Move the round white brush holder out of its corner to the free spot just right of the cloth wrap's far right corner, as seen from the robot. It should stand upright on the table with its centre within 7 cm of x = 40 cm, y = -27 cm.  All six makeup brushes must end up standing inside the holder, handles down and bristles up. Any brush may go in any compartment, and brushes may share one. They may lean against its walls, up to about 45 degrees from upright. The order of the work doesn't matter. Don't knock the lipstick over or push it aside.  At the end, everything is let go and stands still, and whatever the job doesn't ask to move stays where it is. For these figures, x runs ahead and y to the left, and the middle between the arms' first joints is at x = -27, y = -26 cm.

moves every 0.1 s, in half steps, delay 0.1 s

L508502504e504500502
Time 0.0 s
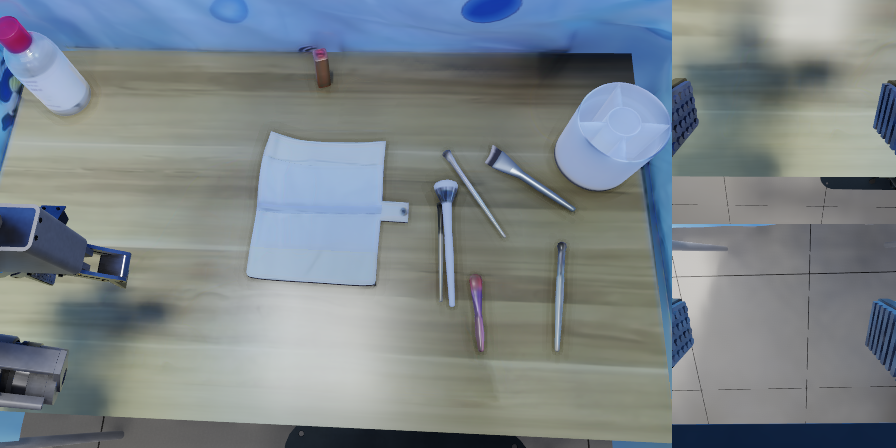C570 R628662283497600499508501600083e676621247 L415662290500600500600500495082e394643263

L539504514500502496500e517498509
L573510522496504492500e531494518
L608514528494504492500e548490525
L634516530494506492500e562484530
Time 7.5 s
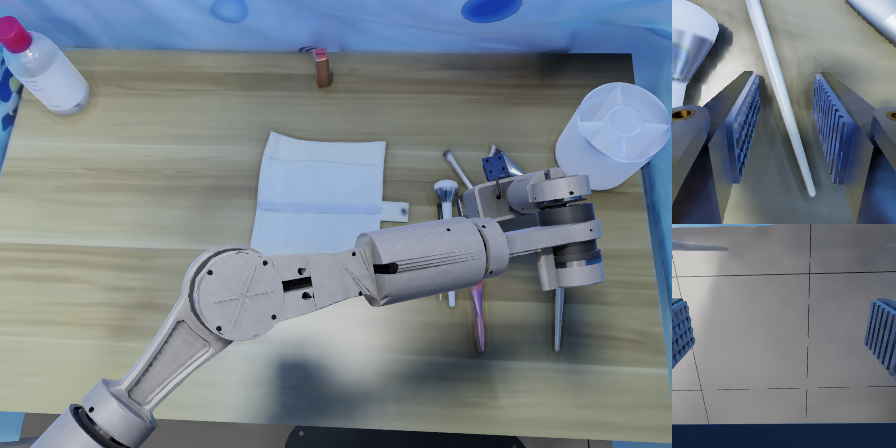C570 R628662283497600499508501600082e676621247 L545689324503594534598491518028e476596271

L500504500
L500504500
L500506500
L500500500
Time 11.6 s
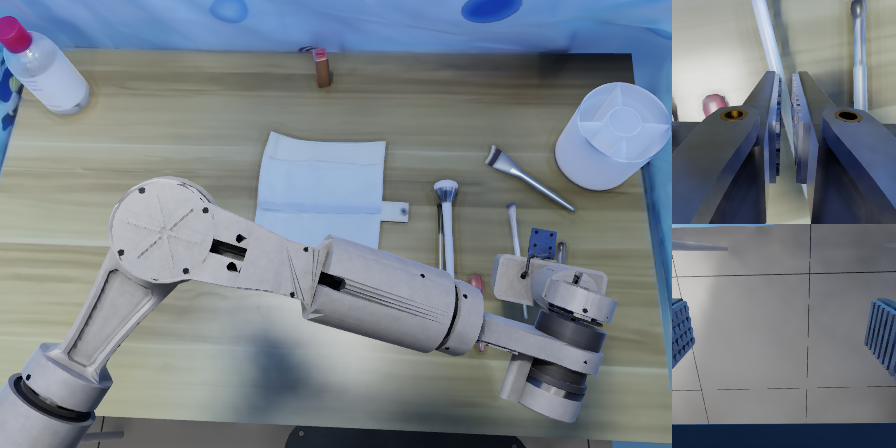C570 R628662283497600499508501600082e676621247 L552678294517594530596490475005e468580278

L503518486500504500496
L503520486
L501522488500504500496
L501524488
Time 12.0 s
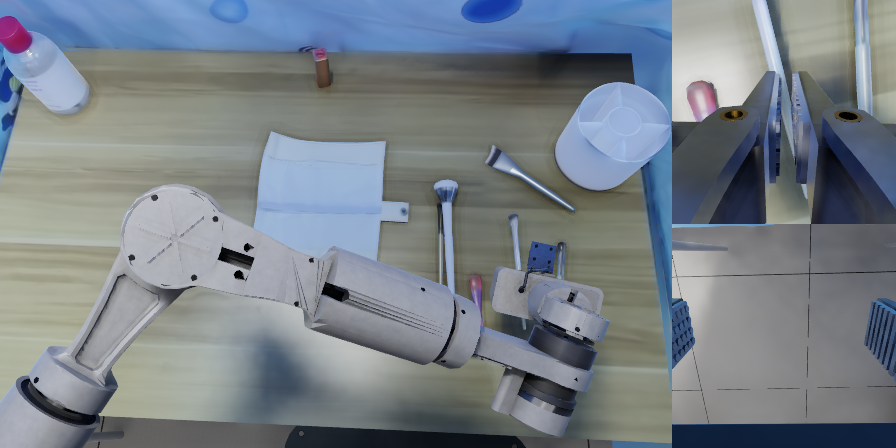C570 R628662283497600499508501600082e676621247 L553682291518594529596490472005e469583277

L501524490e508504496
L502524492500502500496e508504496
L500522496
L500516498
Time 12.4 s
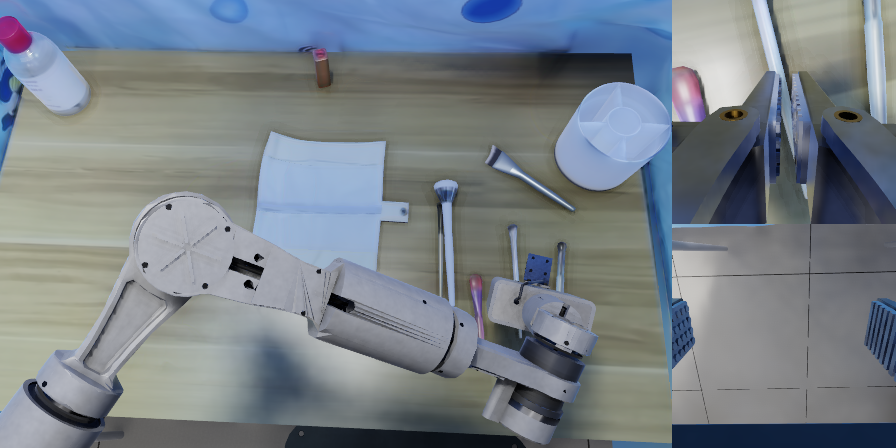C570 R628662283497600499508501600082e676621247 L553687289519594529595490471005e470585276

L500514498
L500506500500500500522
L500502500500500500522
L500500500500500500519
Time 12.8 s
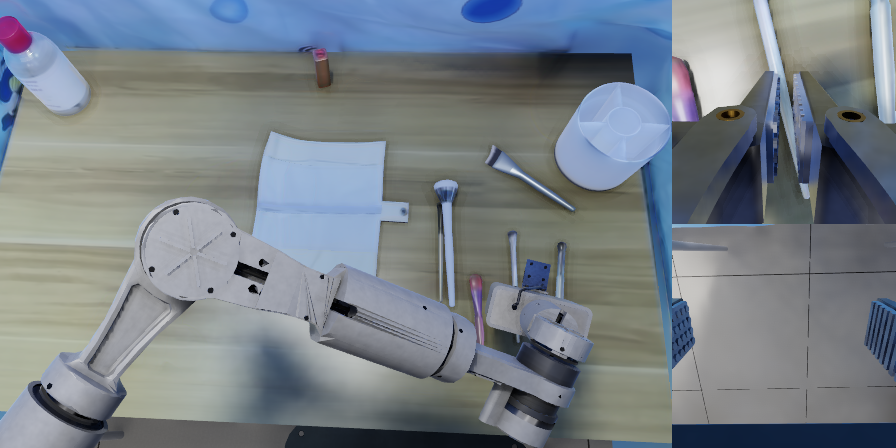C570 R628662283497600499508501600082e676621247 L553689288518594529595490470021e470586276

L500500500500500500505
hold
hold
hold
L500486500500500500511
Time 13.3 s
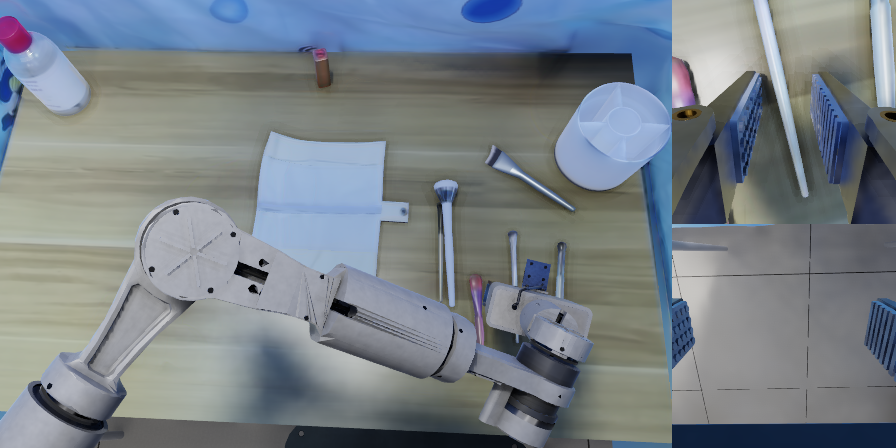C570 R628662283497600499508501600082e676621247 L553689288518594529595490470025e470585276

L500472500500500500511
L504458506508506498538
L511446515516510493532
L520442531522514491522
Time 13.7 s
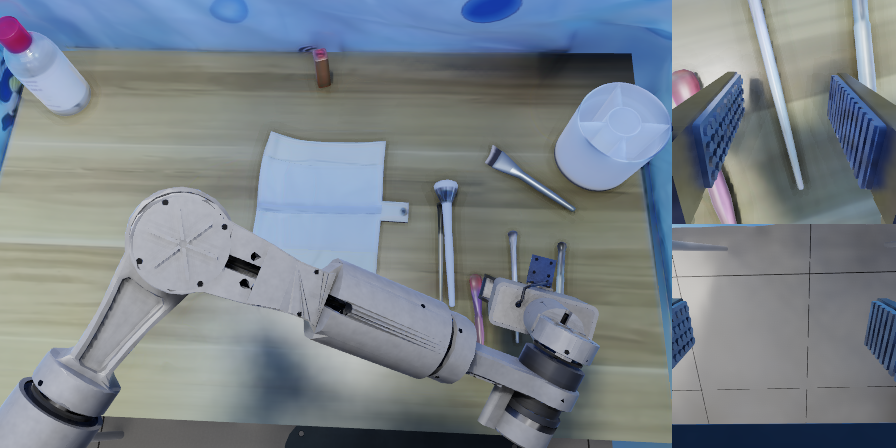C570 R628662283497600499508501600082e676621247 L554681290521592533594490467060e469581277

L526442541523516491506
L515466525514508493500
L502492506
hold
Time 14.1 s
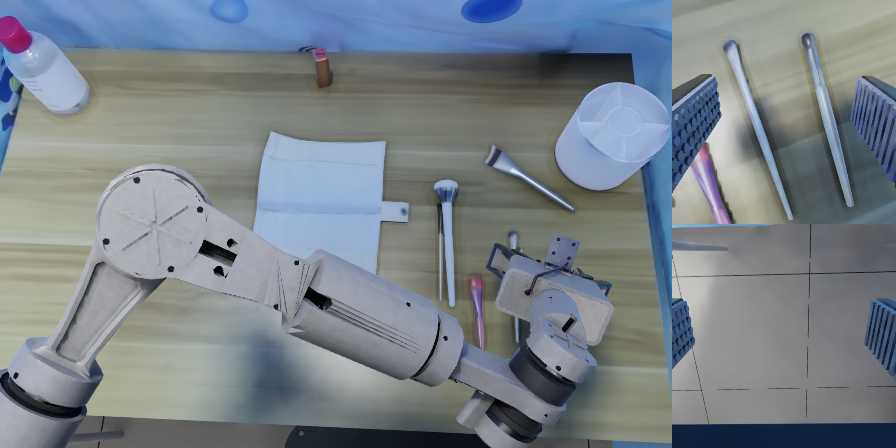C570 R628662283497600499508501600082e676621247 L558673295529586541591490459065e468577278

hold
hold
L511498511502502498500e500502500
L536490540506508494500e500510500
L563480579509514489500e496522502
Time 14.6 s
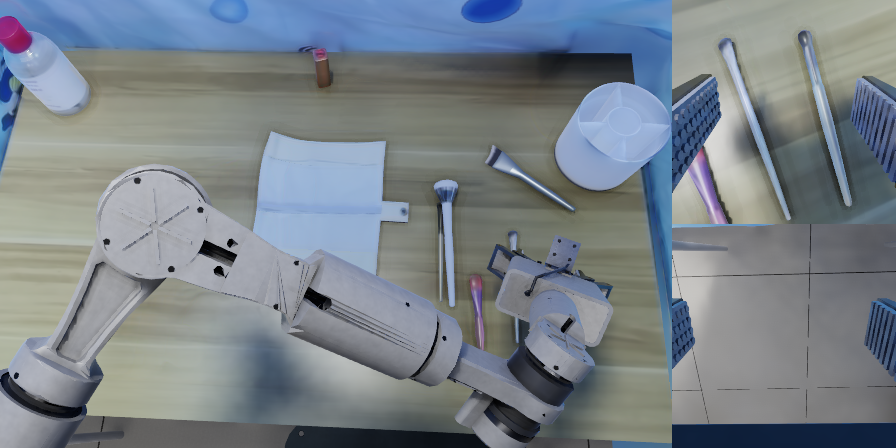C570 R628662283497600499508501600082e676621247 L561673298532585541589488456065e467578278

L577466616517520485500e494530504
L574454644525522483500e490536505
L557446661531522484500e490538505
L535442662535520490500e492536502
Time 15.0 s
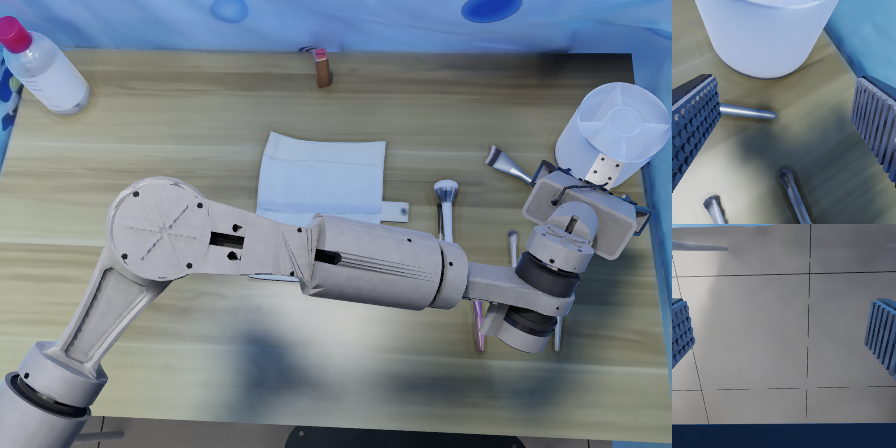C570 R628662283497600499508501600082e676621247 L576664323547574547580487441065e466583279

L515446647536514494500e494534500
L503456614530510496500e496528500
L494474570518506499500e496516500
L498492526506502500500e498506500
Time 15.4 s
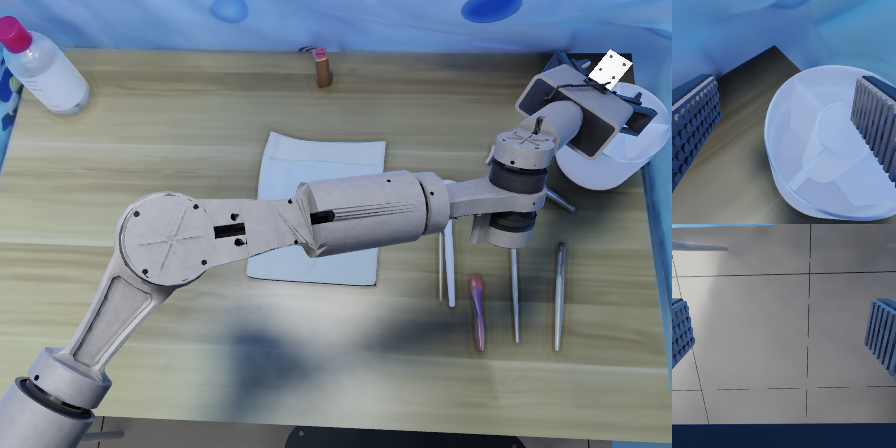C570 R628662283497600499508501600082e676621247 L579653351556560558573499431065e465589279

L498500504
L500500498
hold
hold
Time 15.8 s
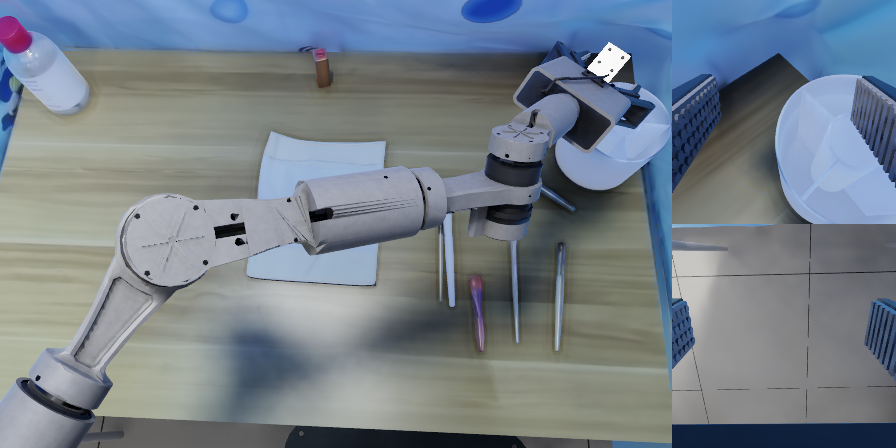C570 R628662283497600499508501600082e676621247 L579652353556559558572500431065e465590279

hold
L500508504500500500460
L500516506500500500460
L500522508500500500470
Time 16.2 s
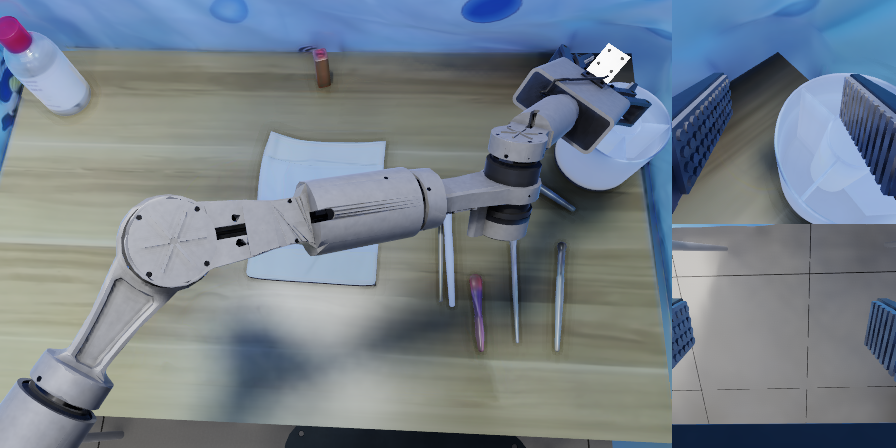C570 R628662283497600499508501600082e676621247 L579653353556559558572500430045e465591279

L500524508500500500490
L500526504500500500507
L500528504500500500505
L500526502
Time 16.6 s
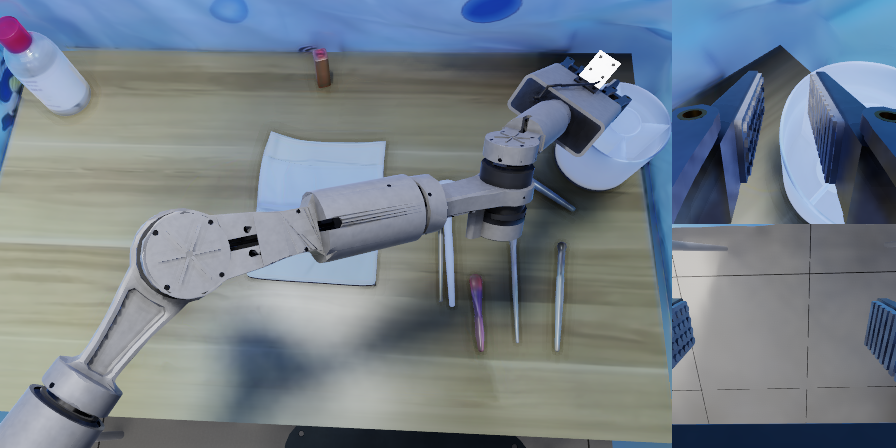C570 R628662283497600499508501600082e676621247 L579659354556559558572500430023e466595278

L500520500
L500520498e508502496
L500520498e508500496
L498520502
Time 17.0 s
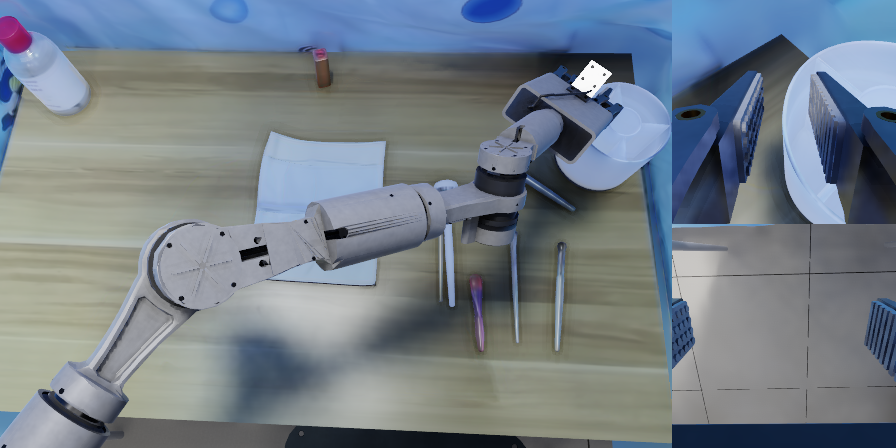C570 R628662283497600499508501600082e676621247 L579664355556559558572500431024e468597276

L500526500
L500516500
L500508498500500502476
L500500500500500500476
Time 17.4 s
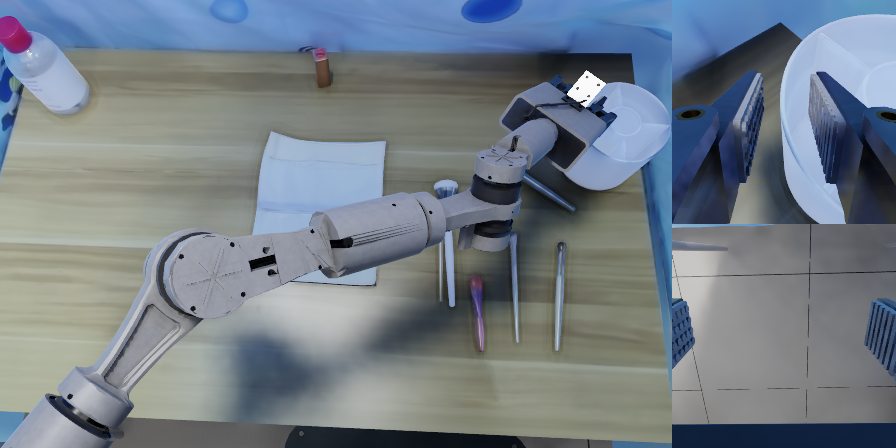C570 R628662283497600499508501600082e676621247 L579668354556559558572500431014e469599275

L502498500500500500487
L500500500500500500494
L500500500500500500494
L500500500500500500494
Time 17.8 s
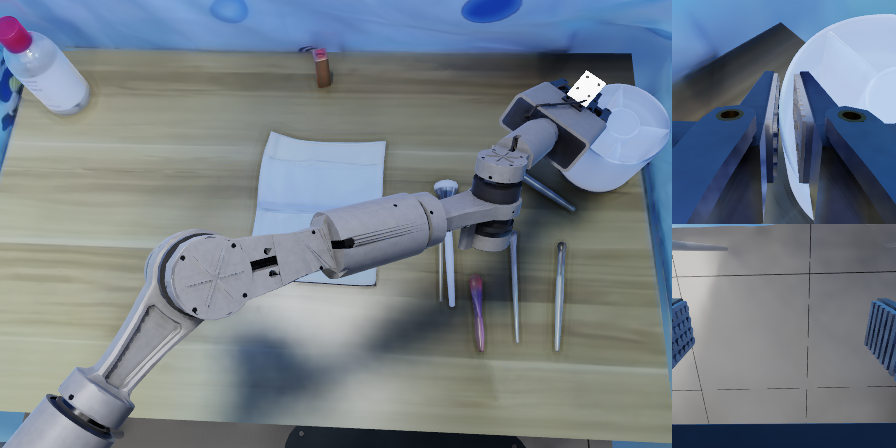C570 R628662283497600499508501600082e676621247 L579668354556559558572500430007e468599275

L490488501
L478476503
L464468506498494500494
L454462509500488500494
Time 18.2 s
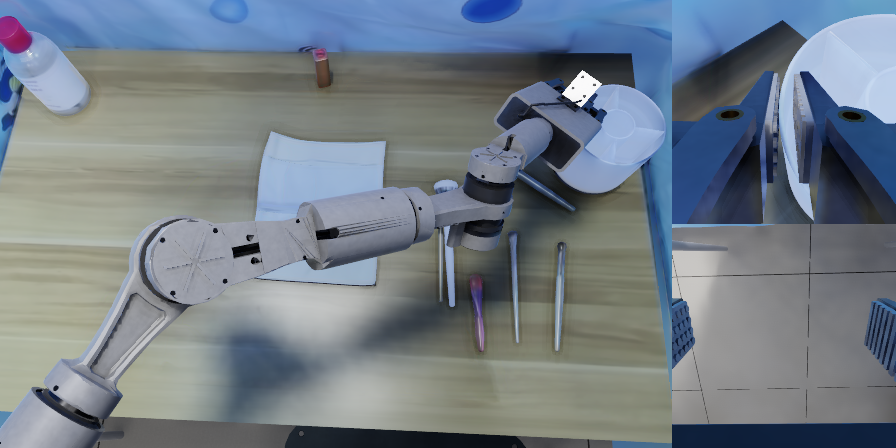C570 R628662283497600499508501600082e676621247 L576666354555560558572501431007e465597278

L446456509500486500494
L439456514500484498494
L435452512502486498494
L429452512500486500494
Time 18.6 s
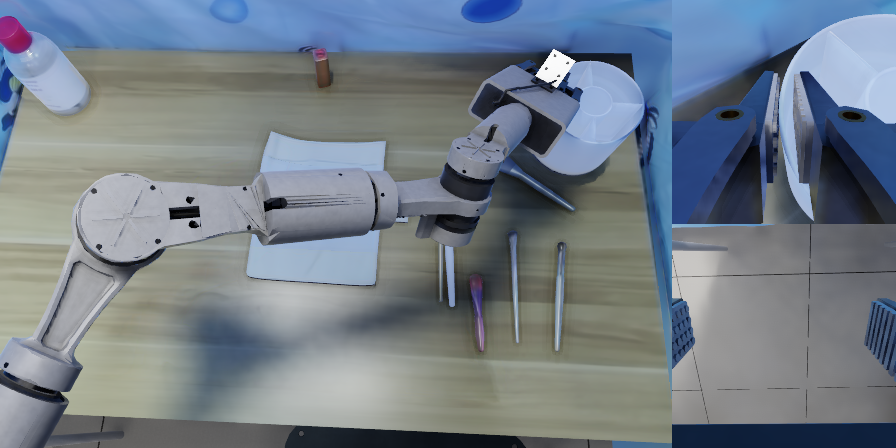C570 R628662283497600499508501600082e676621247 L563657356548559564580501439007e454590284

L424450510500486500494
L420448511500488500494
L454470507500494500494
L488488505
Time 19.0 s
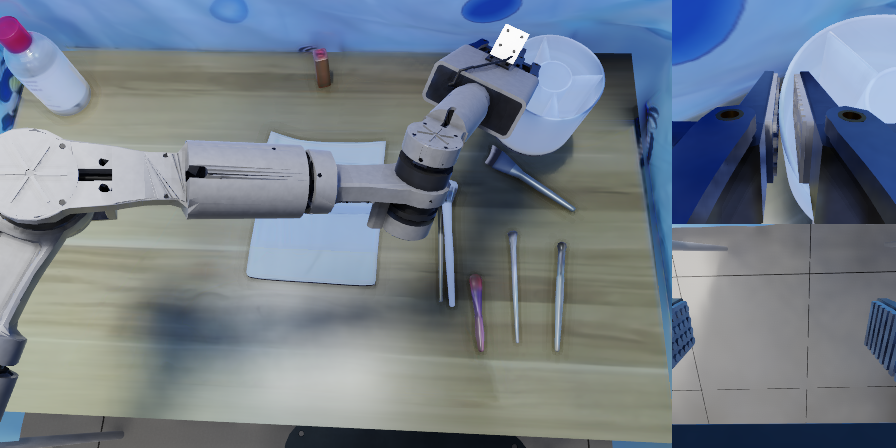C570 R628662283497600499508501600082e676621247 L546647360541559569586501448007e443583288

hold
hold
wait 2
L488502501500498500494
L476504503
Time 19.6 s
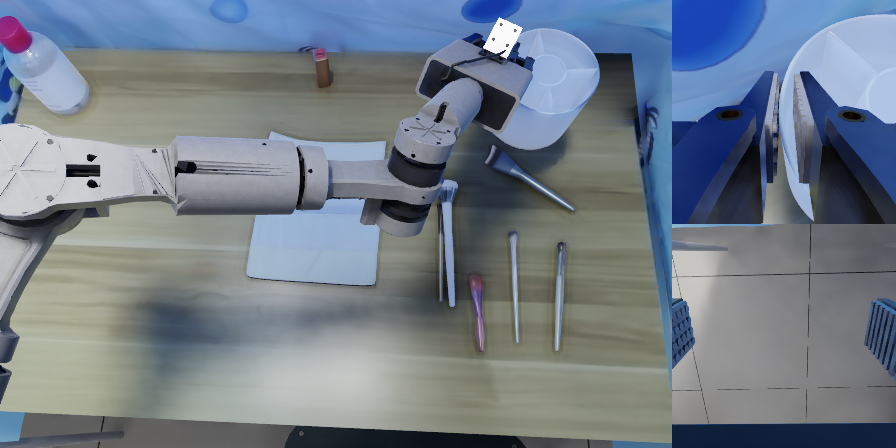C570 R628662283497600499508501600082e676621247 L546647359541559569585501448007e441583289

L482504503
L482506503500498500494
L480506503
L478508503500498500494
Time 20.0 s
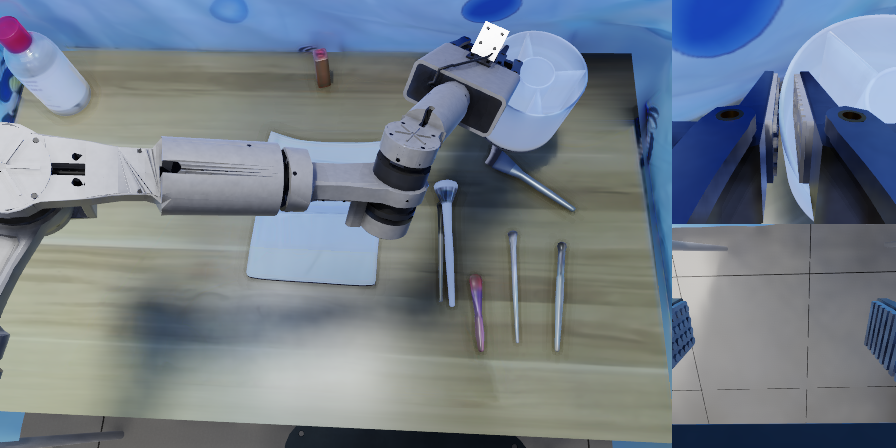C570 R628662283497600499508501600082e676621247 L542648360541559570586501449007e437584289

L476508503
L474510503500498500494
L474510505
L484506503498498500494
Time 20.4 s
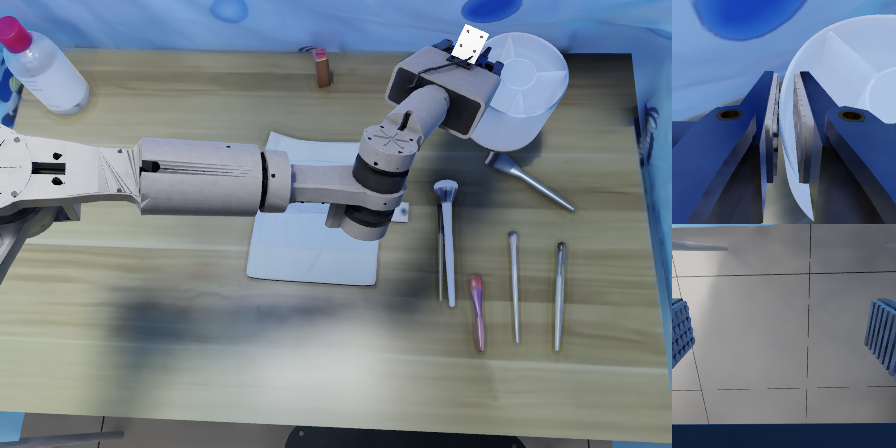C570 R628662283497600499508501600082e676621247 L537649360540559570587501450007e434585290

L484508501
L476510503500498500494
L482508503
L488508501
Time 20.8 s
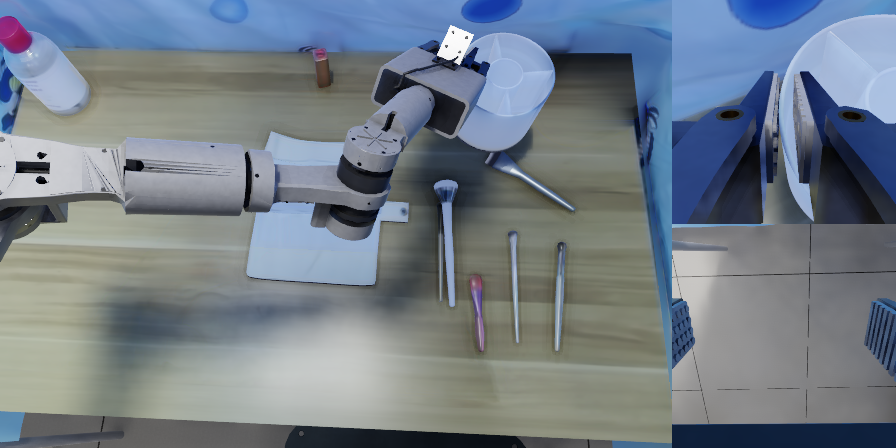C570 R628662283497600499508501600082e676621247 L534651361539559570587501451007e431585290

L484508503500498500494
L478510505
L478512503
L474514503500498500494
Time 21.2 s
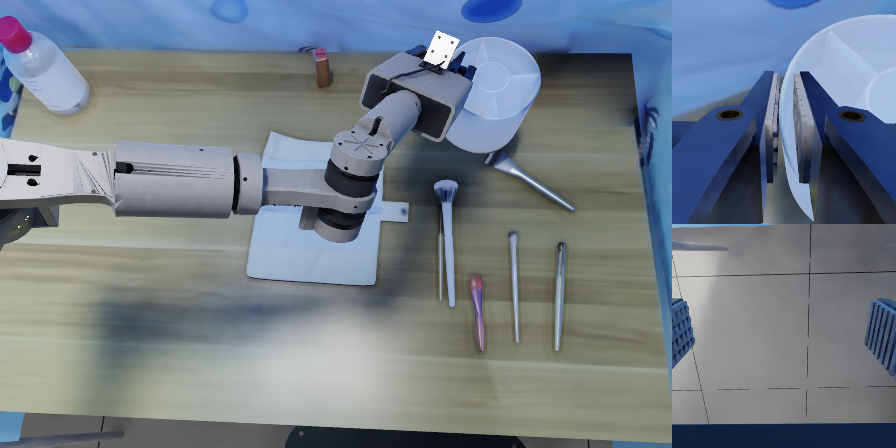C570 R628662283497600499508501600082e676621247 L529653362538560571588501452007e427587290

L474514503
L478516501500498500494
L480516503
L478516503500498500494
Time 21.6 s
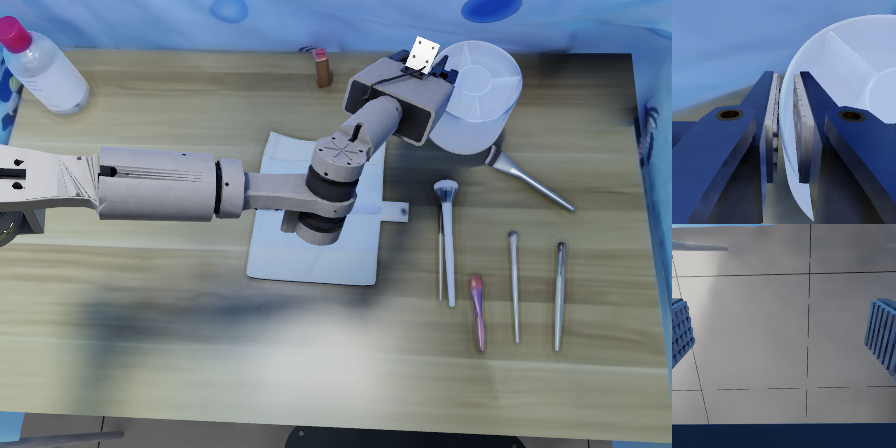C570 R628662283497600499508501600082e676621247 L525656362537559571588501453007e424589290

L476516503
L486512503
L486514501500498500494
L482516501
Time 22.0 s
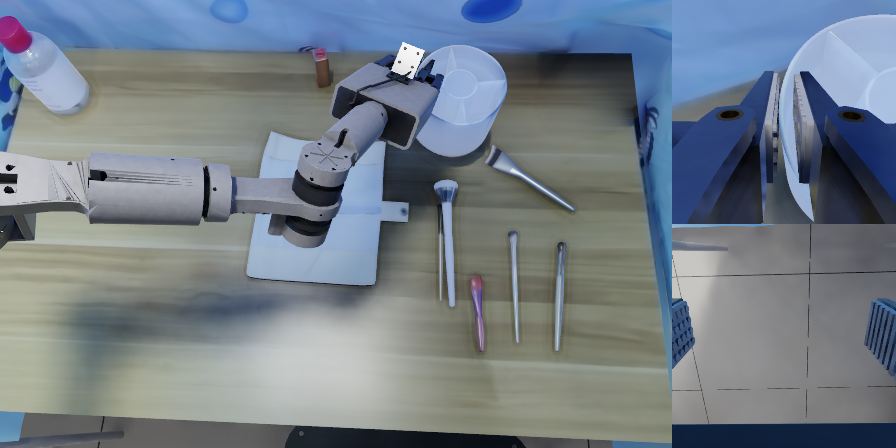C570 R628662283497600499508501600082e676621247 L521658363536559572589501454007e421591290

L482520501500498500494
L482520503
L484520503
L484520503
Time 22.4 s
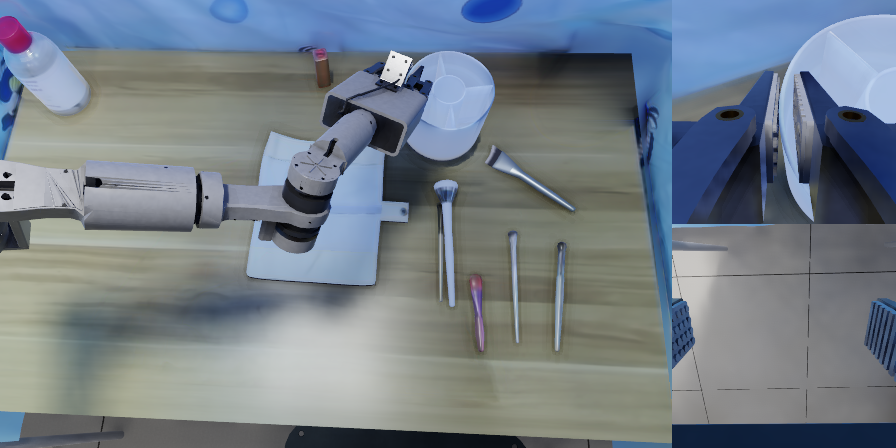C570 R628662283497600499508501600082e676621247 L518663363536559572589501455007e419594290

L488524501500498500494
L492526500
L496520500
L498512500
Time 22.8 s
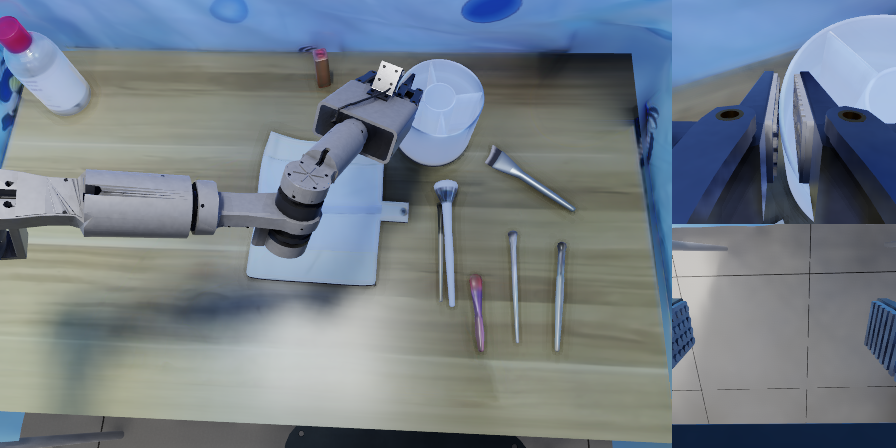C570 R628662283497600499508501600082e676621247 L515667363535559573590501456007e417597289

L500506498
L500506500
L500504500498500500516
L500502500498500500516
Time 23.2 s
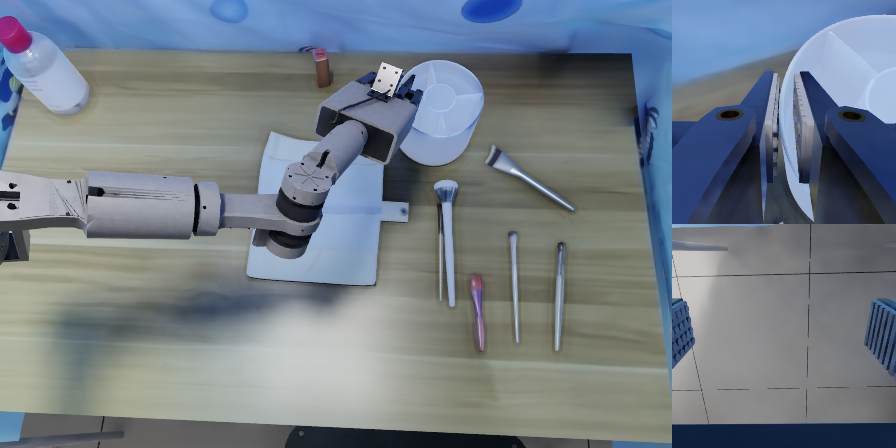C570 R628662283497600499508501600082e676621247 L516668363535559573590500456007e417598289

L500500500500500502515
L500502500502500502505
hold
hold
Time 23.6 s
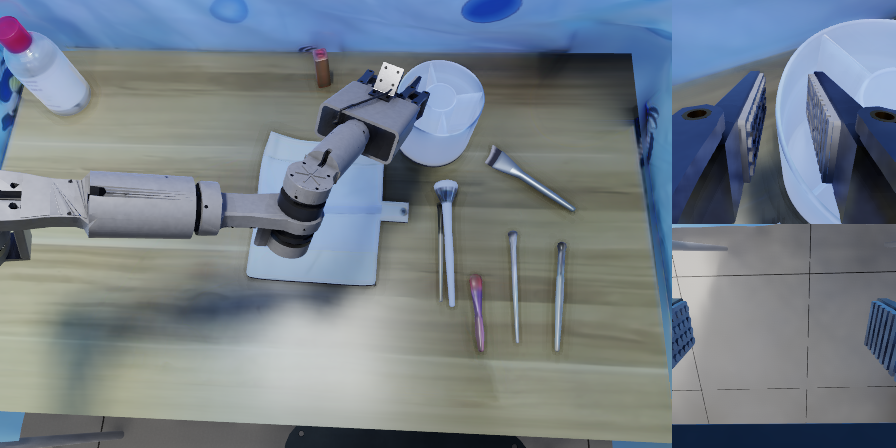C570 R628662283497600499508501600082e676621247 L516667363536559573590500456021e418597289

hold
L500490500
L500480500
L498460496
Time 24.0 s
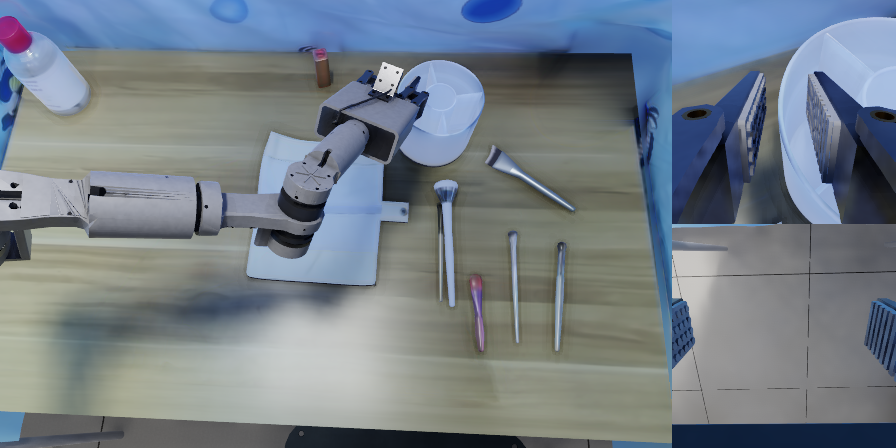C570 R628662283497600499508501600082e676621247 L516667363535559573590501456021e418597289

L496444492
L491448477492496500529
L486462459482492503529
L493466454474490503521
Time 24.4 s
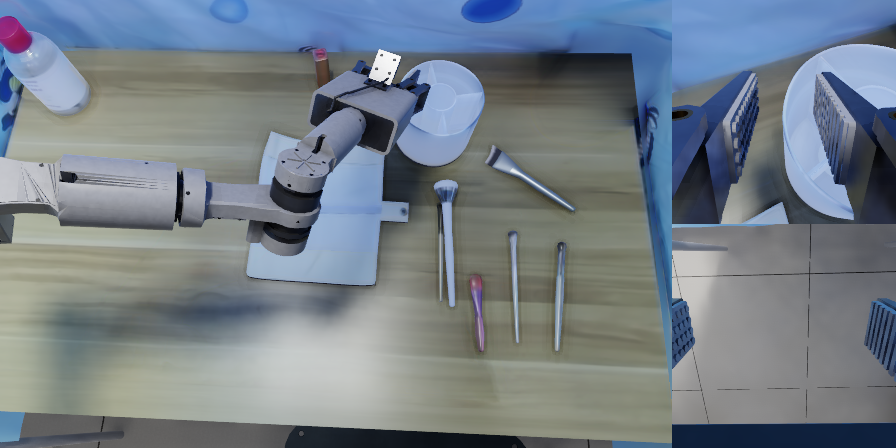C570 R628662283497600499508501600082e676621247 L513658358532565569591499459046e417587290

L499466456468488506505
L506466462468486506500
L512466463468486506500
L514472465466486506500
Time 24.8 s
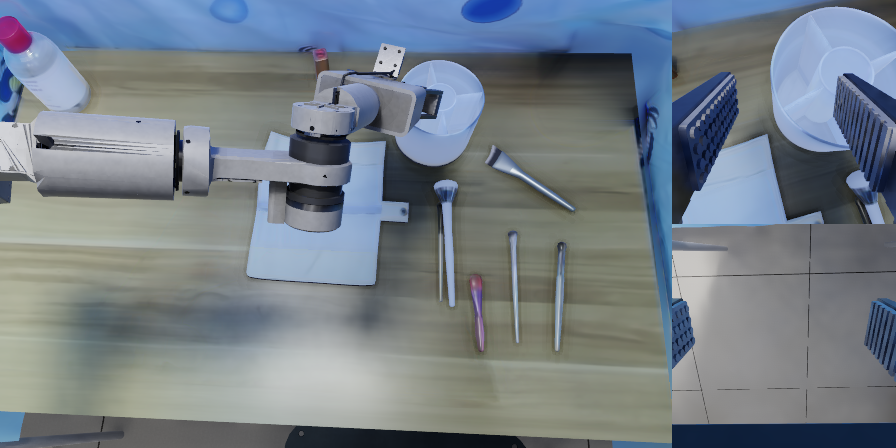C570 R628662283497600499508501600082e676621247 L513652348522582553595494470049e424574290

L516474469466486506500
L515478475468486504500
L515480475468486504500
L511484479466486506500
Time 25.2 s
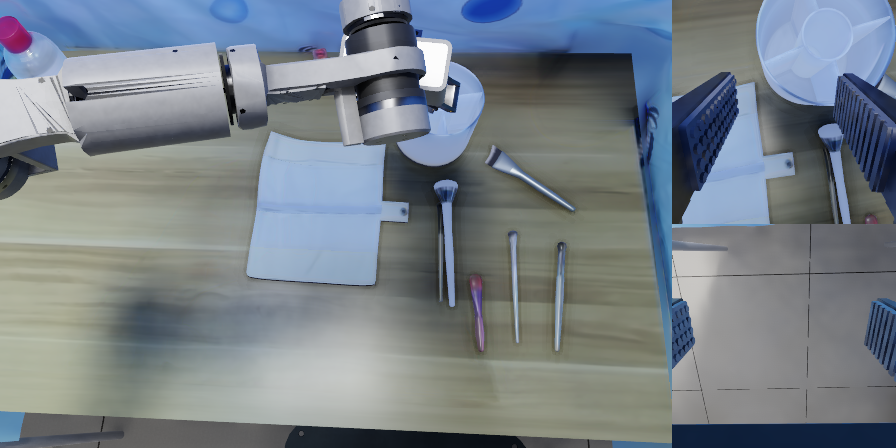C570 R628662283497600499508501600082e676621247 L515648342514593534598492481049e435568289

L511486481466486506500
L506490494484490503500
L506498498
hold
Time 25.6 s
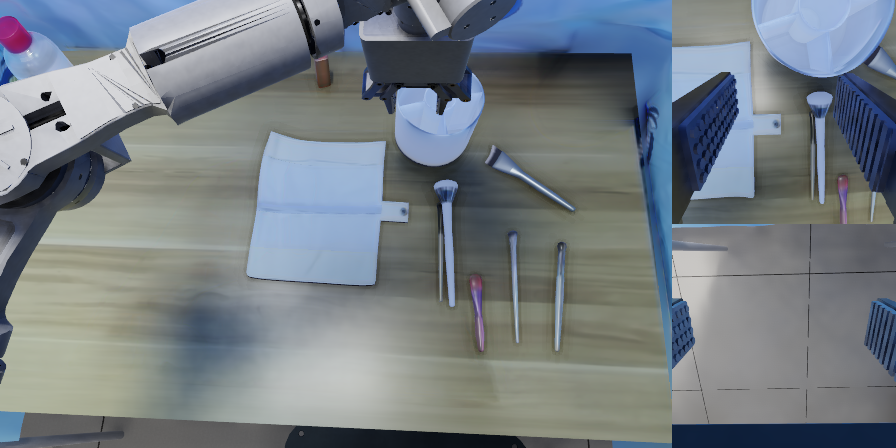C570 R628662283497600499508501600082e676621247 L516646339509598518599493490049e447568286

hold
hold
L514518493498500500500e518518497
L543562475492498500500e549560489
L565618442482494501500e583606475
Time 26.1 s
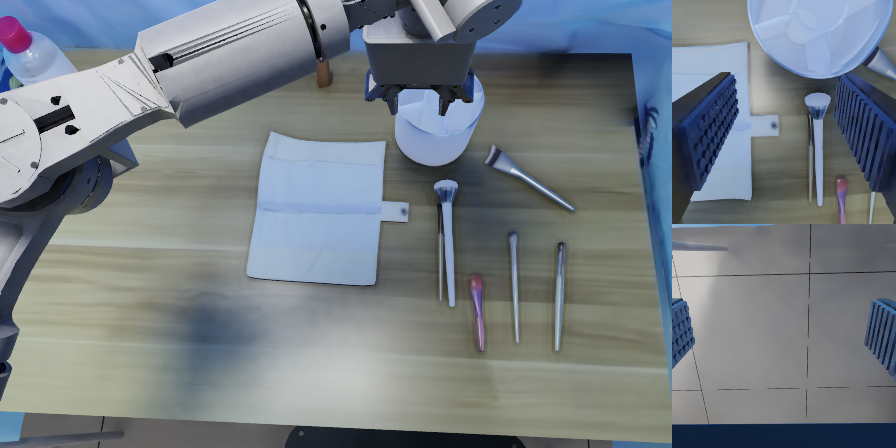C570 R628662283497600499508501600082e676621247 L519648339509598518599492491049e450572285

L565656410474490503500e592628459
L548654399474490505500e581618449
L529610416480494505500e554578459
L512548457490498503500e523532481
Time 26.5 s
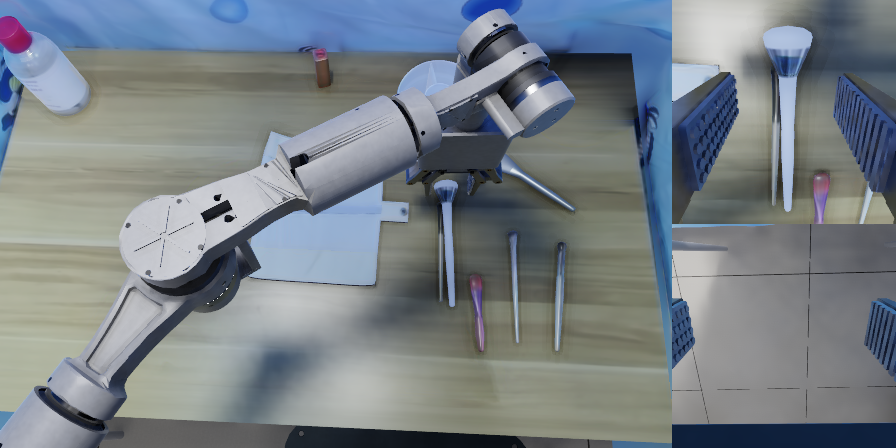C570 R628662283497600499508501600082e676621247 L530677322506600502600495498049e466593278

L502508492
hold
hold
hold
L500512500500500500481
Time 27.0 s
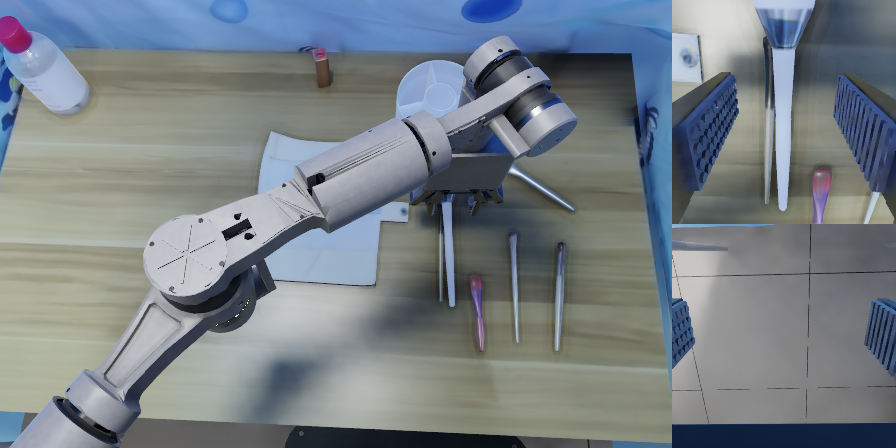C570 R628662283497600499508501600082e676621247 L531681319505600500600495498049e468597276

L500522502500500500481
L500524502500498500488
L500526500500498500505
L500524500
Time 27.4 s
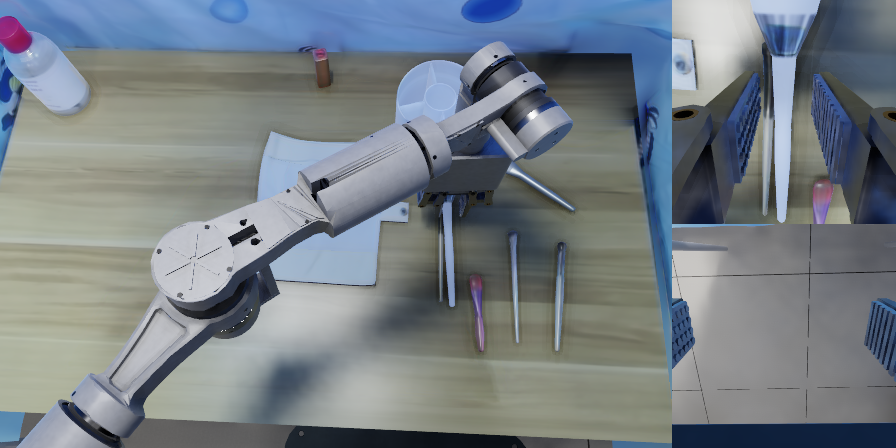C570 R628662283497600499508501600082e676621247 L531684319505600500600495500028e469599275

L500520498
L500516500
L500512500
L500506498500500500471
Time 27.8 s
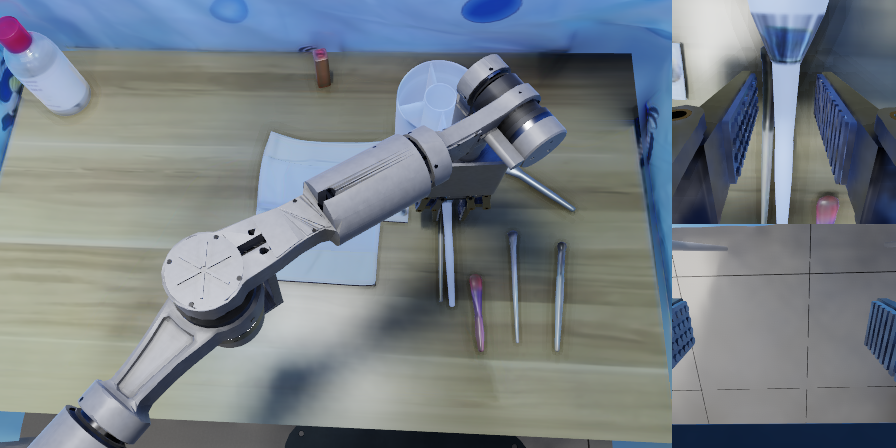C570 R628662283497600499508501600082e676621247 L531688319505600500600495500029e470601274

L500502500500500500471e498492502
L498500502500500500482e502490502
L496498504500500502489
L500500500500500500489
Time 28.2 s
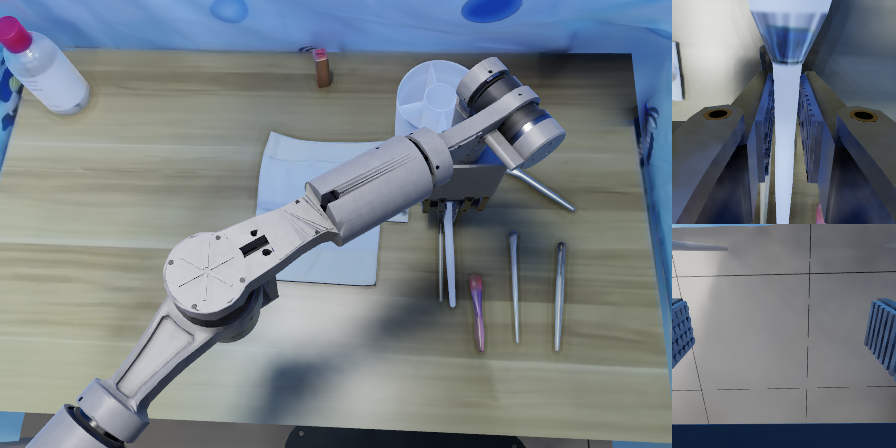C570 R628662283497600499508501600082e676621247 L531689320505600500600495500012e470600274

L502500500500500500489e494500504
L498466500
L502432500e477460523
L502422504
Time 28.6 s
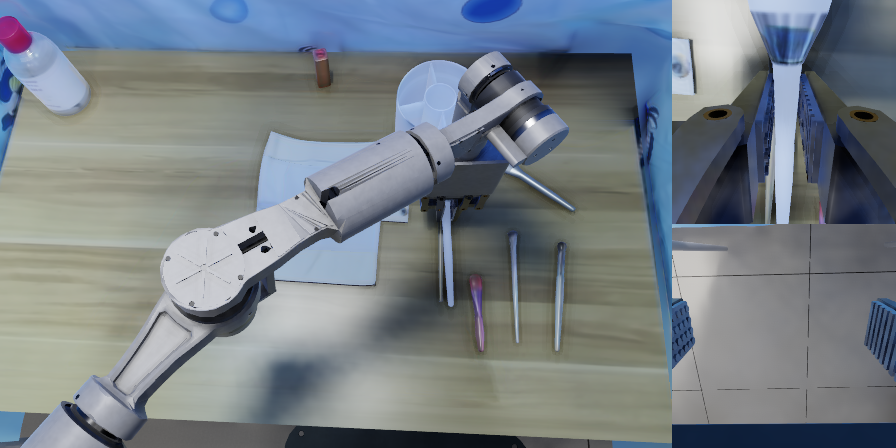C570 R628662283497600499508501600082e676621247 L530682319504600499600496500012e470596275

L500426504
L498430506
L498432508
L499436512
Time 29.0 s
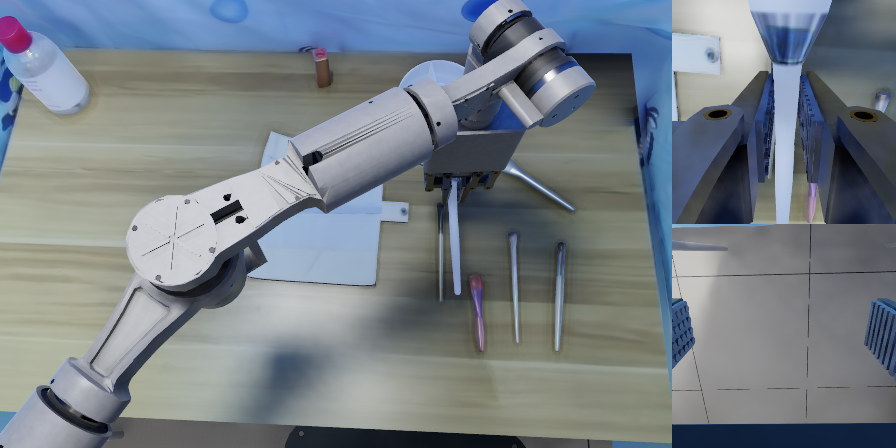C570 R628662283497600499508501600082e676621247 L530669320504600500600496500012e468588278

L497436518
L495438522516502495490
L495442524532504492490e397450554
L484446531536508494490
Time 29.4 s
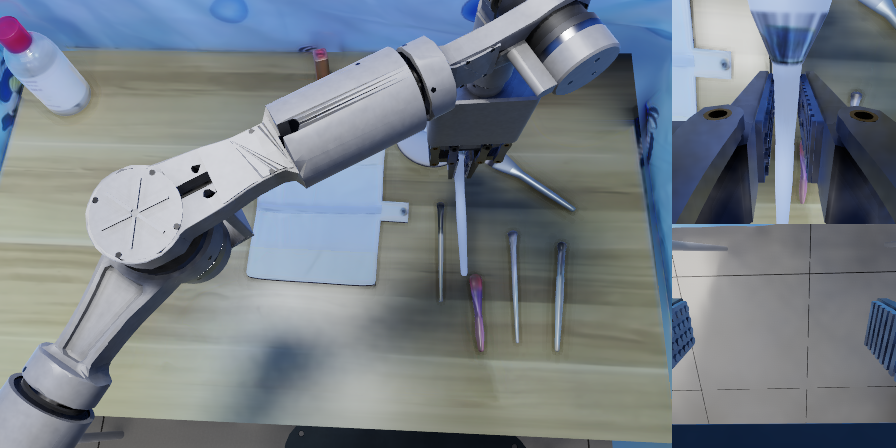C570 R628662283497600499508501600082e676621247 L530656323507599508600493499012e463580280

L480454535536506496490
L484462531534506494490
L482470537534504494490
L482476537534506494490
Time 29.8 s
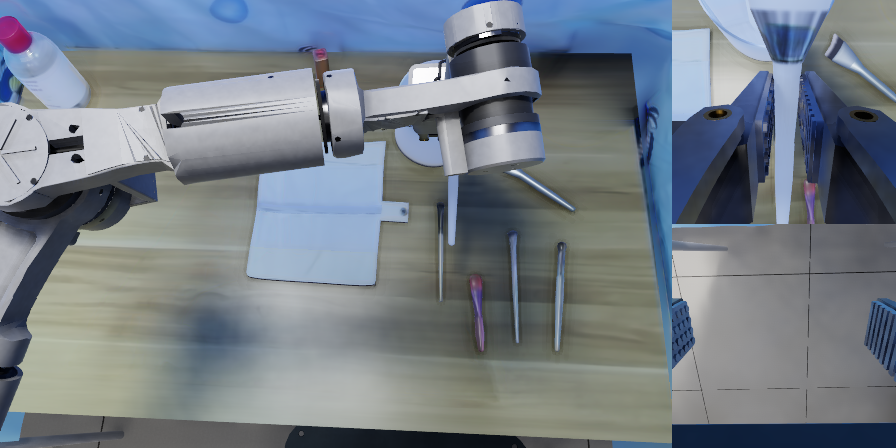C570 R628662283497600499508501600082e676621247 L527646331513593534599489492012e446574287

L482478535534506494490
L480480539534504494490
L482482537532504494490
L480482537532504496490
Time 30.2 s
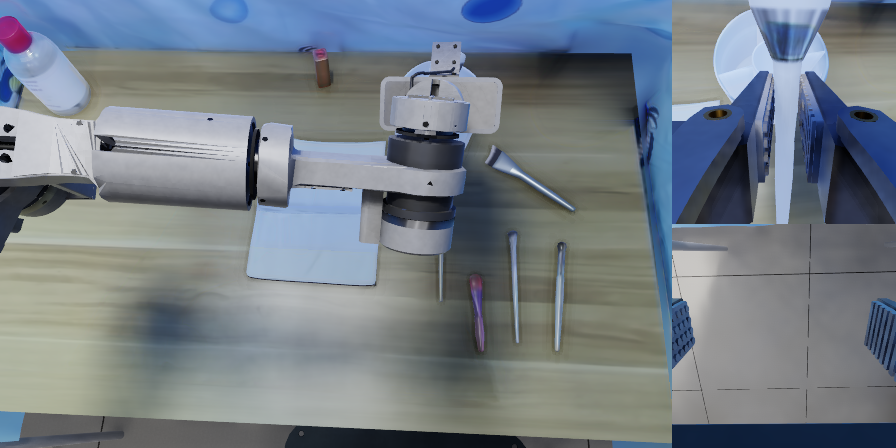C570 R628662283497600499508501600082e676621247 L524639340520578560598486485012e435574289

L480482537534504496490
L482484537534506496490
L480486535532506496490
L480486535532504494490
